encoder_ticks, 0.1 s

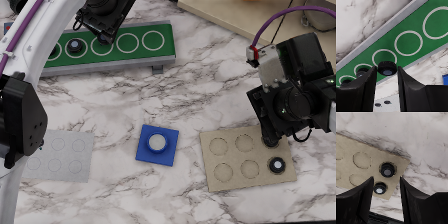R joints 19 93 61 -39 -4 -11, 297 -191 65, 27 18 -95, 51 -86 -2, 43. L joints -18 139 134 -69 2 11, 477 146 94, 25 -12 -96, -50 -86 -2, 30. Camera 23 18 853, 35 0 -94, 3 -100 1
2266,3105,2737,1607,2001,1928,43,1839,3628,3577,1261,2076,2172,30

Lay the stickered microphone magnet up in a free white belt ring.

2273,3096,2723,1613,2007,1929,44,1845,3637,3591,1238,2070,2169,0
